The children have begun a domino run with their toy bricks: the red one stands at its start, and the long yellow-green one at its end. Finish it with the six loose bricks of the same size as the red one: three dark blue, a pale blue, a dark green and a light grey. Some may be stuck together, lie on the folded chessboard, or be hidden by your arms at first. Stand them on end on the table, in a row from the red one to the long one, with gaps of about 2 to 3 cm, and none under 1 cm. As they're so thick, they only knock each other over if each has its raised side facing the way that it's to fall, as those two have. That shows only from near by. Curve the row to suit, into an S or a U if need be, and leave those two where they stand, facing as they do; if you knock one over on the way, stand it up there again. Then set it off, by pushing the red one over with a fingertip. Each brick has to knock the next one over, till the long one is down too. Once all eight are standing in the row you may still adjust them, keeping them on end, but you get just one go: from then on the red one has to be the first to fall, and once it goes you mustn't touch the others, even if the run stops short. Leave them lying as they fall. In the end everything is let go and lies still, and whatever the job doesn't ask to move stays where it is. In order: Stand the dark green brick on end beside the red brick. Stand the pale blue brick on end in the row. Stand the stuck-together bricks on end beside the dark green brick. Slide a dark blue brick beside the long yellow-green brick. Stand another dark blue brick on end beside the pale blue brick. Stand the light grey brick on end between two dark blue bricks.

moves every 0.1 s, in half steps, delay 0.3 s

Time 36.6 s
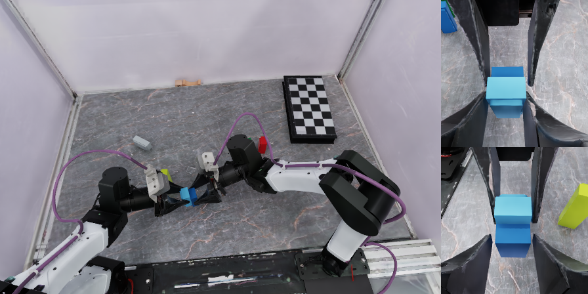C558 R476682322408524470469501595031 L474680322594521528529499404031

R500498500500500500490
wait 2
R502500501 L496500499
R504500501 L494500498
R508500503 L492500497
R511500504 L491500495
R516500503 L486500493
R517500500 L482500491
R522500504 L477502492
R528504506 L475504491
R528504506 L481504493
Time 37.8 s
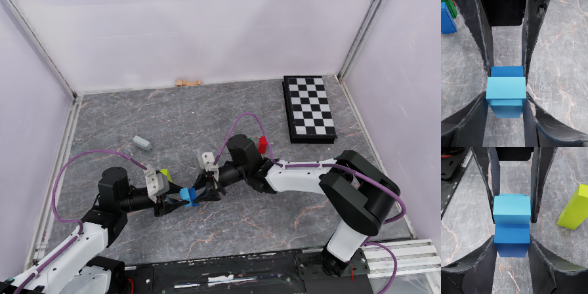C558 R476682322408523469468500595031 L473680321594520528528500404031

R522502497 L490502492
R519500490 L496500494
R517498489 L495500496
R517498489 L495498496
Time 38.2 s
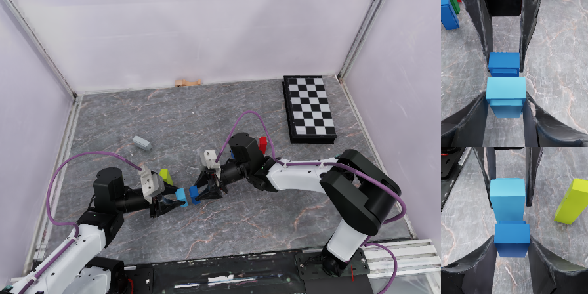C558 R478683324407524471471502596031 L471680321594521529529500404031

R517498489 L494498498
R515498488 L496498499
R512502489
R506506494
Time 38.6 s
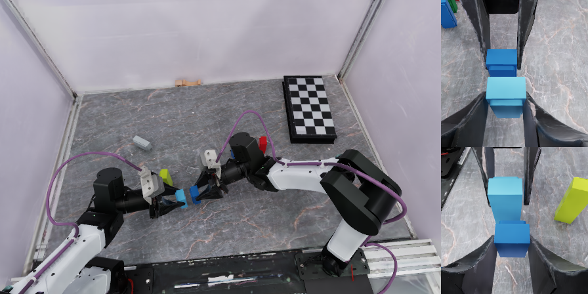C558 R478682324407524471470501596031 L470680320594521528529499404031

R503506497
R502504501 L499496502
R500504500
hold
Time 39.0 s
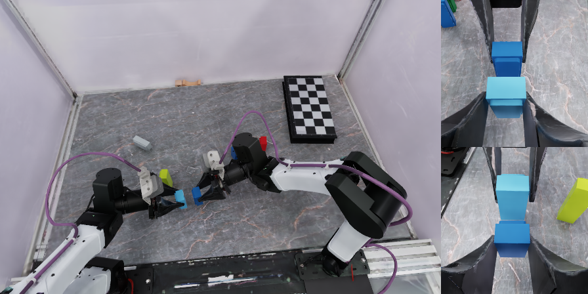C558 R480682323408524470469501595031 L470680320594521528529499404031

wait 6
R494500517501494504490
R490500535501488509490
R481510567499480515490
R467516594498476516490
R450520605502482513490
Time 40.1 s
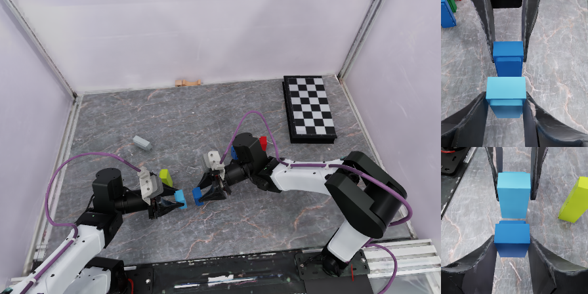C558 R480683325408522467467502594031 L470680320594521528529499404031

R443526603502492507490
R436526569505506498490
R434528543506518489490
R447532513504518489490
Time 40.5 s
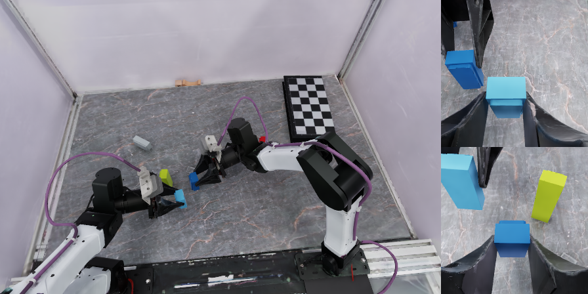C558 R474688341409518463463500593031 L470680320594521528529499404031

R454532499503516491490
R466532499502510494490
R482534502499506496490
R492528506499506496490
